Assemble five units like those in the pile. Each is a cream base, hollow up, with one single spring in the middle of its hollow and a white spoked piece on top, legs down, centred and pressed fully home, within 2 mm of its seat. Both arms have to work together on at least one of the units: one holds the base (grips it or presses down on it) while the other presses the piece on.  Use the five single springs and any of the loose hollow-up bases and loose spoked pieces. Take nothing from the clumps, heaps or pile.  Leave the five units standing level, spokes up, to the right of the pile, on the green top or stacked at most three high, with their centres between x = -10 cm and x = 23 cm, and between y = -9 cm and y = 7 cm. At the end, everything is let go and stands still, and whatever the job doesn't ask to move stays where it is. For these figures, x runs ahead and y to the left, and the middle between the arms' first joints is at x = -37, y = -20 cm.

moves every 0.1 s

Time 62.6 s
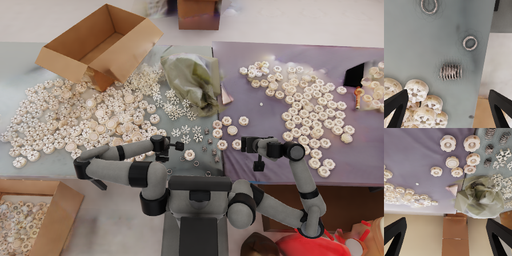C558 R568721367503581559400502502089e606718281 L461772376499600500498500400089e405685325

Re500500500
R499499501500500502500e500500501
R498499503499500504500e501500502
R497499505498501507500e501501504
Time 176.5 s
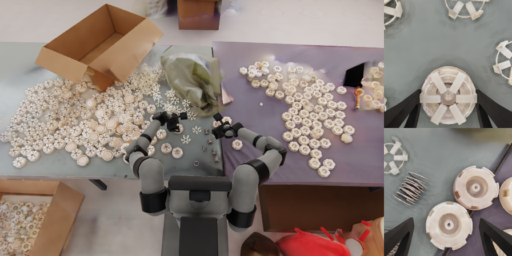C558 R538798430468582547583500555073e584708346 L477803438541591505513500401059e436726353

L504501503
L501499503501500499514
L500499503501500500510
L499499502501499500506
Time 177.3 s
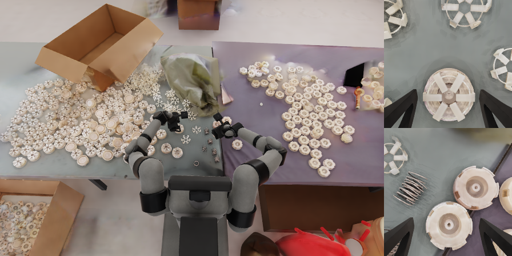C558 R538798430468582548583500555073e584708346 L478800438542590505513500401069e434725352

L500460493500503502500
L506464485501505504490
L509475476501505505490
L511486471500505505495
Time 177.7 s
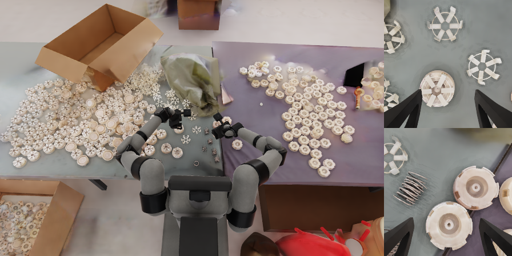C558 R538798430468582548583500555073e584708346 L482787431539592503506501400058e427719350

L510495468500505505494
L510498469500505506494
L513498469501505505500
L514498469501505505493
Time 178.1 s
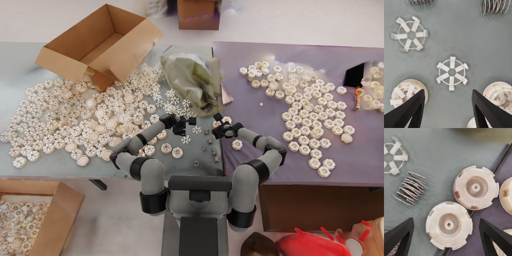C558 R538798430468582548583500555073e584708346 L488786418533595500498501400051e423716347

L512499468501505505493
L512500469501505505500
L512499470501505505494
L513499470501505505494
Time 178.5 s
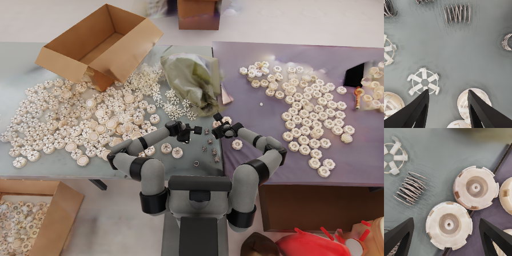C558 R538798430468582548583500555073e584708346 L493786404527596498491500400041e421715345

L514499470502505505500
L515499470502505505500
L516499470501506505500
L517499470501506505500
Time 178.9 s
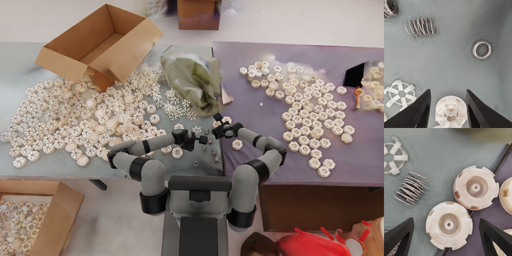C558 R538798430468582548583500555073e584708346 L498787391519598497484500401039e421713345

L512498483502504503500
L512503483502504502500
L511509480502504504500
L514512472500505505500
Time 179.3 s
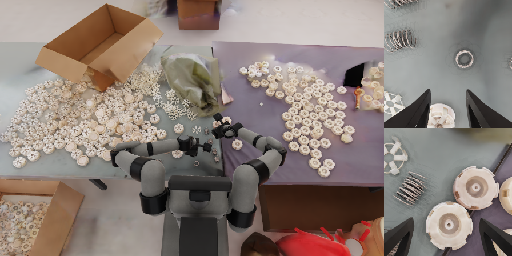C558 R538798430468582548583500555073e584708346 L502790383514599497478500402039e424713347

L513505482501504502500
L506507494502503501500
L503512497502503502500
L501516494500503503500
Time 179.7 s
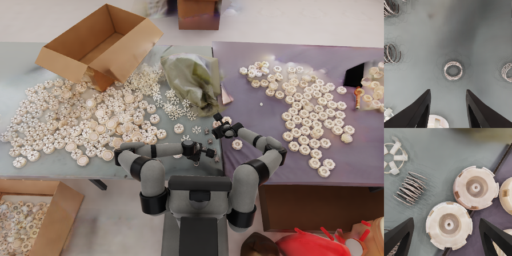C558 R538798430468582548583500555073e584708346 L505793379511599497474500403039e427715348

L504512495500503502500
L503510497501503502500
L502508496
L502506497
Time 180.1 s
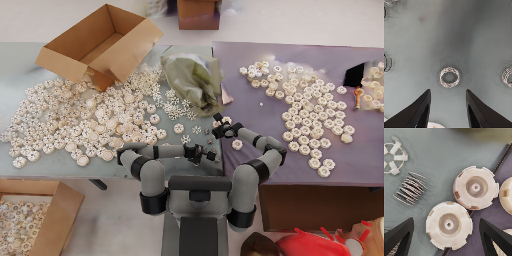C558 R538798430468582548583500555073e584708346 L505796378508600497472500404039e429717349

L501506499
L501508498
L501508498
L501507498
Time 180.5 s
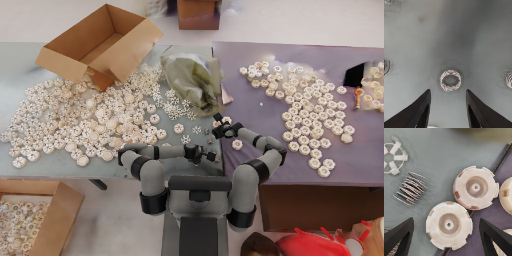C558 R538798430468582548583500555073e584708346 L505799378508600497472500404039e429718349

L500506498
L501504498
L501502498
hold
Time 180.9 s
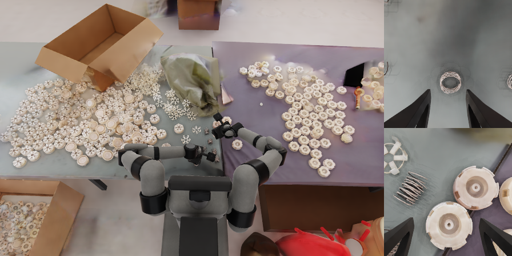C558 R538798430468582548583500555073e584708346 L506800378508600497472500404039e429718348

hold
hold
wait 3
R501508501 L498507499
R502516501 L496513499
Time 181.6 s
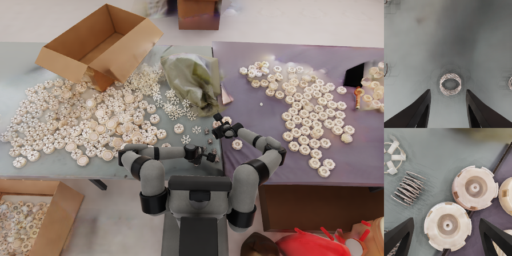C558 R539800430469582548583499555073e583708346 L506801378509600498471501404039e429719348

R502520500 L497517498
R499518499 L499515498
R497509501 L501509499
R497503502 L501504500
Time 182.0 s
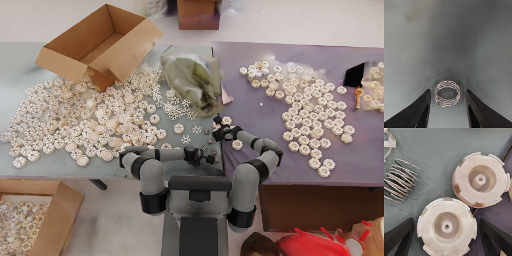C558 R539806430469583547583499555073e582712346 L505806377509600498471500404039e430722347

R499499502500500501472 L500500501500500500474
R500498502500500500472 L499499501500500500474
R501497501500500500482 L500498501500500500485
R501496501500500500494 L499498501500500500494
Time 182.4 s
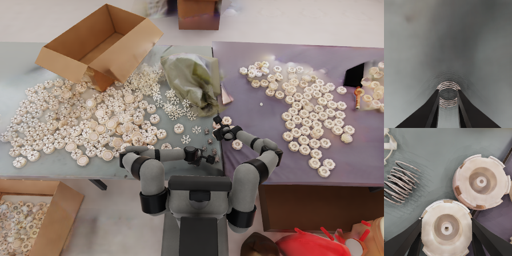C558 R539806430469582548583500555051e582712346 L505806377509600498471500404020e430721347

R501498501500500500494 L499498501500500500494
R500499500500500500494 L499499500500500500494
R500492499500500500504 L498492500500500500504
R501484499 L497484500
R499469499 L489472504500501500500
R498458500 L480466506499503501500
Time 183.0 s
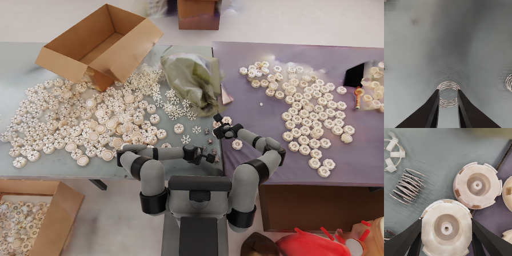C558 R538798430468582547584501555051e584709346 L504799376510599497468501405020e427717347

R483467498501497500500 L470473509500504502500
R472482495501496499500 L465481512501503501500
R464492491499495499500 L462487509499503501500
R470497490498496500500 L474492505
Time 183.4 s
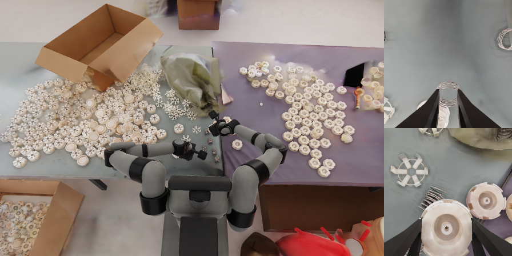C558 R529791429467582546581500559051e583705347 L493792380509600497463500407020e419707343

R471497493500496501500 L473493508500502501500
R470500493500496500500 L470493508500504500500
R463502490499495499500 L458493511500503501500
R457501489499494500500 L456493512500503501500
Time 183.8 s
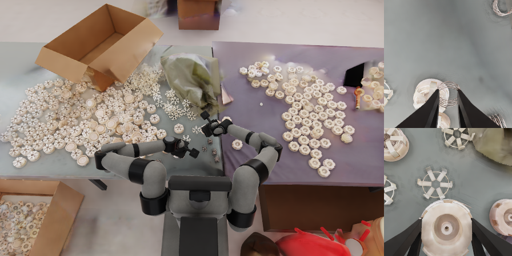C558 R517790428464582545578500563051e579706349 L483790383510599497456501410020e413700338

R460502490500494500500 L457494510500504501500
R465502492500495499500 L458494509500503502500
R465504491499495499500 L459493510500503502500
R465503491500495499500 L461493510500504501500
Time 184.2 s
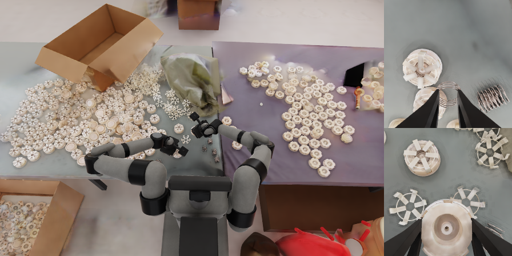C558 R502789425460581542574500568051e572709353 L469788386509599496450501414020e408694332

R464502492500495499500 L461493510500503501500
R463503491500495499500 L465494508500503501500
R463502492500495499500 L470494508500504501500
R464502492500495499500 L473494508500504501500
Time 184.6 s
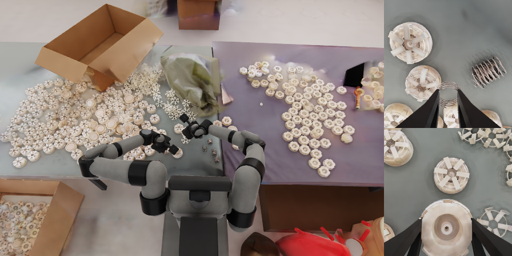C558 R487790423458581540569500572051e564712356 L457787388509599495444501417020e406690329

R464505492499495499500 L477494507500503502500
R464508491499495499500 L482495505500503502500
R464510490500495500500 L487496504500504501500
R468518492500494500500 L490496505
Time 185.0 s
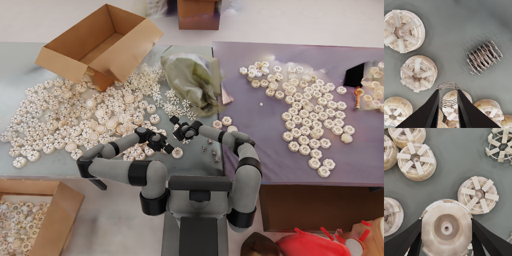C558 R474792422456582538564499577051e554715358 L453786390509599494440501420020e405689328

R472527492499493500500e470509501 L492497504
R484528494499495500500 L495498502
R492523496500497500500 L496498502
R497517499 L496497502
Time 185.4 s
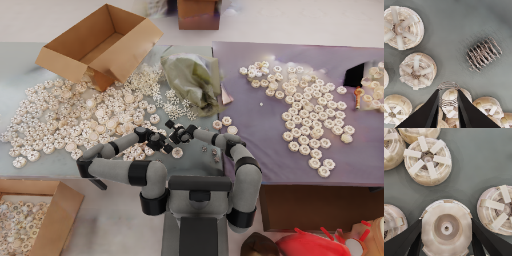C558 R469802421455582536560499580051e546718358 L452786390508600494439500420020e405689327

R499516498 L497498502
R498509497 L498498502
R498504498 L499499501
R498501498500499500519
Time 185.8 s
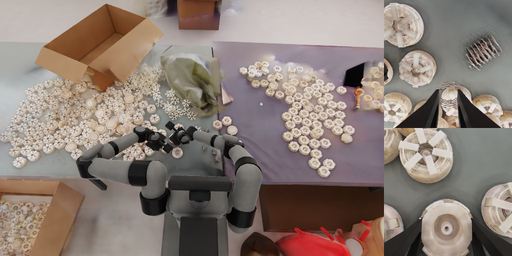C558 R469805421455582535560499580053e545720357 L451786390508600494440500420020e405689327

R499500498500499500519
R501501499500499500514
R502501499
R502492499
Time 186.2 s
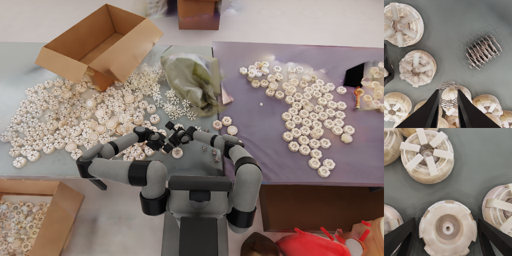C558 R468805420454582535560500580068e545719357 L451786390508600495440500420020e405689327

R502484500
R511475499500497499500 L504501505500495500500
R521471499500494499500 L509503509500490500500
R523480500500495498500 L511503508500491499500
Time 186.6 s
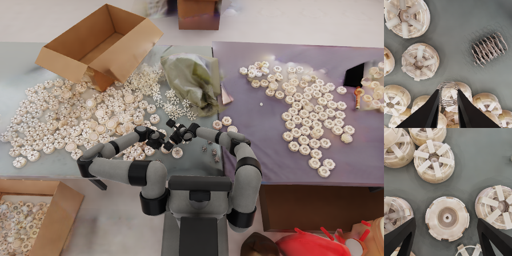C558 R472795420452581533556500583068e552714358 L451786393507600496447500415020e406690329

R531489501500496498505 L516503511500493499500
R533490498500495499505 L517504518500491499500
R535489497499494500500 L520504521499490499500
R540490503500495499500 L522505522499490498500
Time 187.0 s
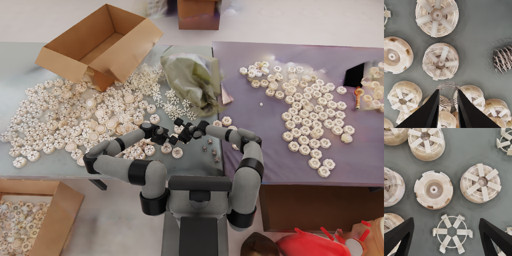C558 R484792419450582529550500586072e562707357 L456786401507600498458501409020e409694334

R540490502501494499500 L524506525499490499500
R538492498500493500500 L524507526499490499500
R538493498500494500500 L526508525499491498500
R539493500500494499500 L524510524499490498500
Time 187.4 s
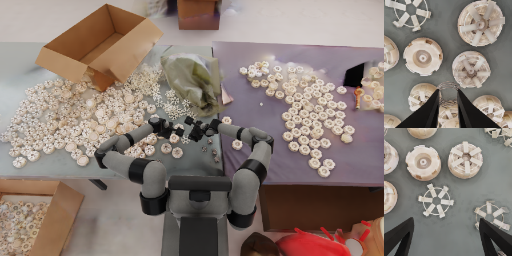C558 R499789419448582524543500590072e572701353 L463788412508600499472501404020e415701342

R534493498500494499500 L522511521499491499500
R521494499500496500500 L517508511499495499500
R516495498500496500505 L514510507499496499500
R514497496500495500505 L509512507499494499500
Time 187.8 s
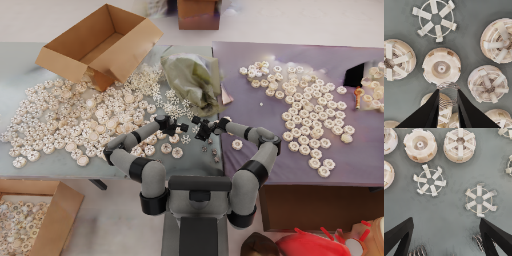C558 R508787418447582521538500593075e577697351 L468790418509600499481501402020e420706347

R516497497500496500500 L506513507499493500500
R516498499500497499500 L510511504500495499500
R511498498500497500500 L509509505501497499500
R509498498500497500500 L506508503
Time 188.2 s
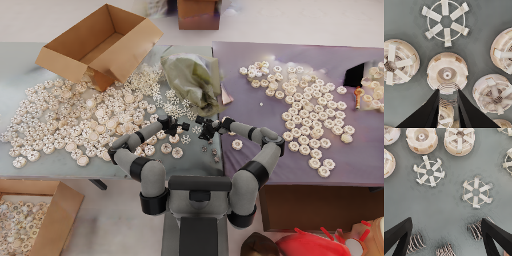C558 R512786418446582520534500594077e579695349 L470794420509600499487500401020e423709349

R508499498500497499500 L504508501
R508500499500497499500 L504507500
R506499499500497500500 L503507500
R509500500500497500500 L503507500
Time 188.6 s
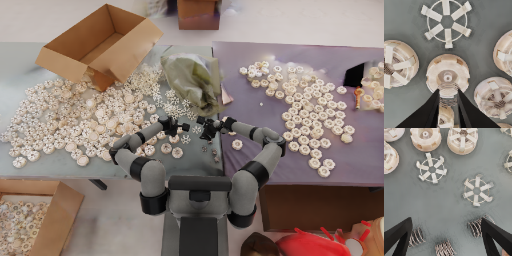C558 R514785418445581517530500595077e580694349 L470796420509600499488500401020e424710349

R510500500 L503507500
R508500500500499499500 L504505500
R504500499 L504503500
R502501499 L504502501
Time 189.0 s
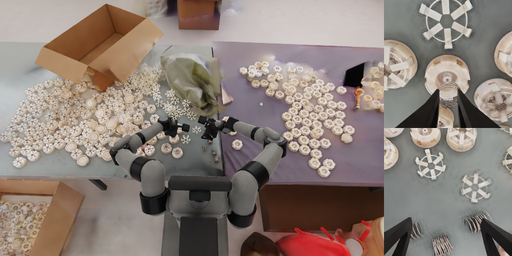C558 R516785418445582517529500596077e581694348 L470797420509600499488500401020e424711349

R502501499 L504501501
R502501499 L503501500
R502501499
hold
hold
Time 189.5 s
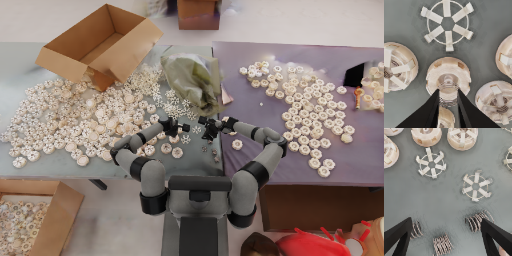C558 R516785418445582517529500596077e581694348 L471797420509600499488500401020e424712349

hold
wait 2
L499506500
L498512500
L498514499
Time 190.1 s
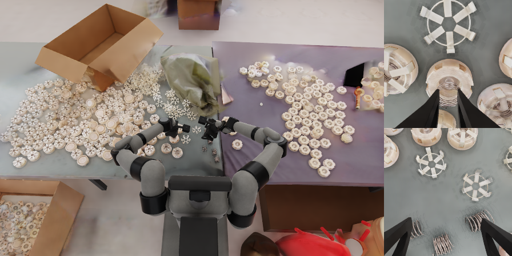C558 R516785418445582517529500596077e581694348 L470800420509600500488501401020e425713349

L498513499
L500506501
L500502501
L499500501500500500514
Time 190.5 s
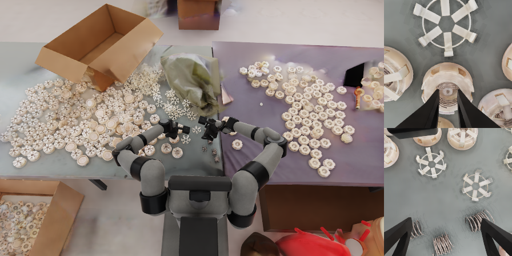C558 R516785418445582517529500596077e581694348 L471802420509600499488500401021e425714349

L499499501500500500512
L499498501500499501508
L499498500
L501492499499498500505
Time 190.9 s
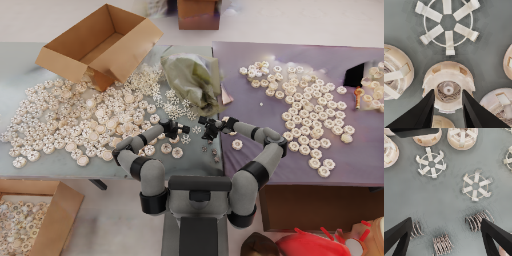C558 R516785418445582517529500596077e581694348 L470802420509600499489500401031e426714349

L502487498499496499505
L511484499500490498513
L515485499500485498510
L520488498500483498515
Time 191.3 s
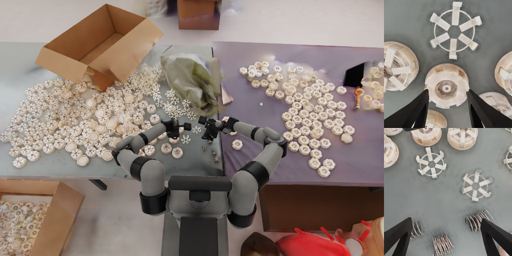C558 R516785418445582517529500596077e581694348 L474797420510599501505500400045e426714349

L524489498501484497510
L525491498501484497516
L523495496500484497511
L524498496499484497516
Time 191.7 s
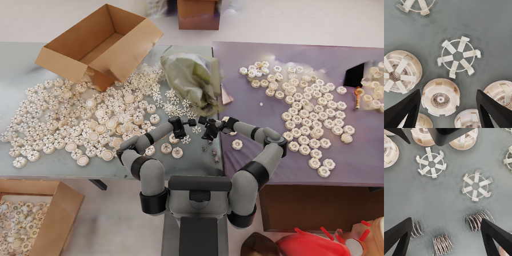C558 R516785418445582517529500596077e581694348 L482793419513599506528502404064e430718351

L524499496499486496510
L517500496500491497506
L511506496500493498500
L507510497499492499500
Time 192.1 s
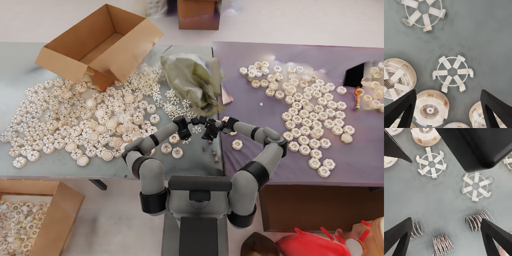C558 R516785418445582517529500596077e581694348 L487794419515599508541502409072e433723351

L508511497499493498500
L507510497499494498500
L502506497499497499500
L501505498
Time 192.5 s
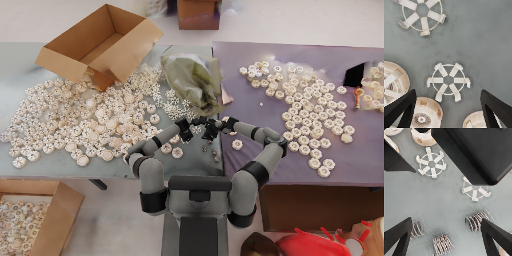C558 R516785418445582517529500596077e581694348 L489797418516598509547501412072e436727351

L500505499
L501507499
L501507499
L501507499
